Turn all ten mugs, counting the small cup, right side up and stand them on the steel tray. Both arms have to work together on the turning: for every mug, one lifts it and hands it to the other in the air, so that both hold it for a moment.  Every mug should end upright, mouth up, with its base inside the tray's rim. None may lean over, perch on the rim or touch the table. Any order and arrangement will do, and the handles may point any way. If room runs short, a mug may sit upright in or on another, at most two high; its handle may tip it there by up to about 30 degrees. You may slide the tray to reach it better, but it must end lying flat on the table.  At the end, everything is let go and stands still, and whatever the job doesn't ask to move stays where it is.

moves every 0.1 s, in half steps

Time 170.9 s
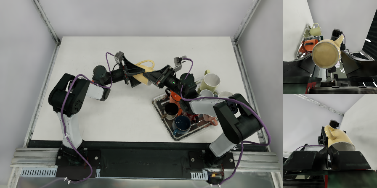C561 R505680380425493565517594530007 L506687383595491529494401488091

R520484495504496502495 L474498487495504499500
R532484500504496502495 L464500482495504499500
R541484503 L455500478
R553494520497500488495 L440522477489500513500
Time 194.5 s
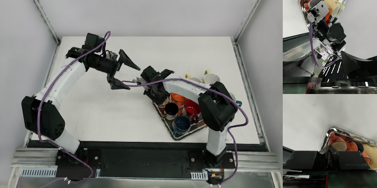C561 R522724361489598518570494572006 L495667364585552499545427551091

R501496502
R501496502
R501496502
R499496503
R501496502
R499496503
R499496503503500501515
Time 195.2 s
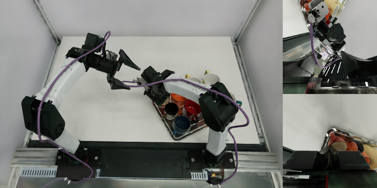C561 R522724361489598519570494572006 L495667364585552499545427551091

R499496503501500502515
R501496502500500500513
R503496501
R502496499
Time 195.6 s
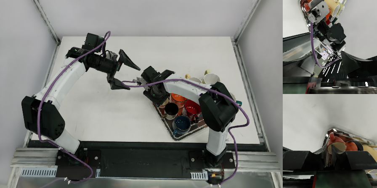C561 R522725362488597520570494572020 L495667364585552499545427551091

R502496499
R502496499
R504462495
R508426490
R510382497504506507500
R508348502510510517500
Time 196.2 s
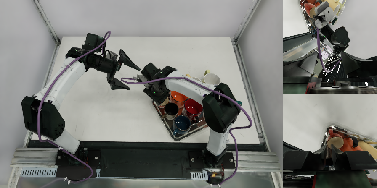C561 R522716362488597520570494571020 L495667364585552499545427551091

R539364512521516525540
R569394515525518527540
R576440507520520518540
R559474502511516510534
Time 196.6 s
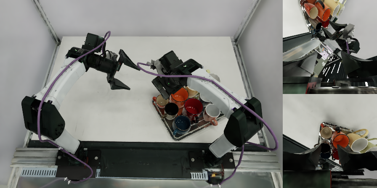C561 R533697364479591534578495562069 L495667364585552499545427551091

R530492503507510505529
R515502503504506502515
R513502502504506502500
R512494505505506504500
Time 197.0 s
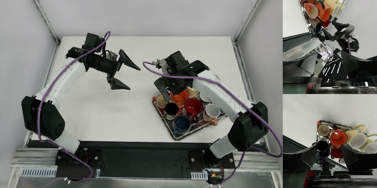C561 R537697363480591536580495560091 L495667364585552499545427551091

R512492505506508503500
R512494505505508504500
R514496504504508502500
R512498505504506502500
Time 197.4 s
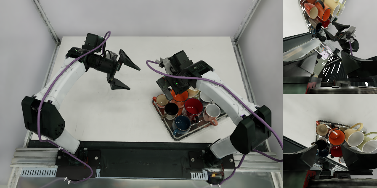C561 R539695363479590538582494557091 L495667364585552499545427551091

R505500504
R501504502
R498504504
R498504504
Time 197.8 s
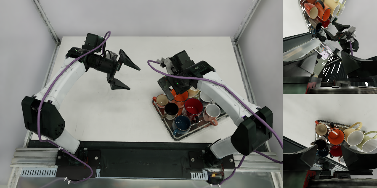C561 R540695363480590538582494557091 L495667364585552499545427551091

R498502504
R499502505
R499500505
R498500504
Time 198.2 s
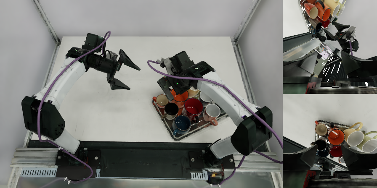C561 R540696363479590539582494557091 L495667364585552499545427551091

R498498504
hold
hold
hold
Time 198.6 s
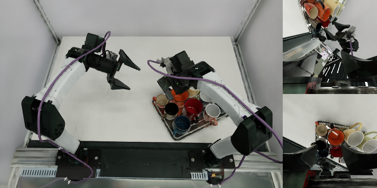C561 R539696363479590539582495556091 L495667364585552499545427551091

hold
hold
hold
hold
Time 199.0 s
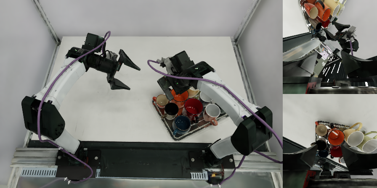C561 R540696363479590539583494556091 L495667364585552499545427551091

hold
hold
hold
hold
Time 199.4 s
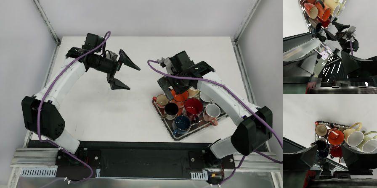C561 R540696363479590539583494556091 L495667364585552499545427551091

hold
hold
hold
hold
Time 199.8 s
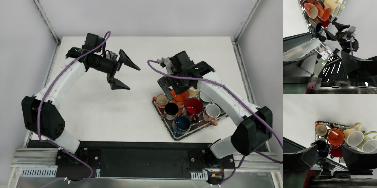C561 R540696363479590539583494556091 L495667364585552499545427551091

done
